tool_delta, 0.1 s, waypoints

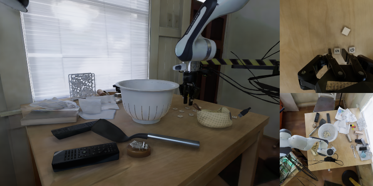R 259 244 842, 0 100 0, 48 0 -88, 35. Camera 275, 0 23 97, 100 -1 0

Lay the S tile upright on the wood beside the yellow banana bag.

R494503516500500500500
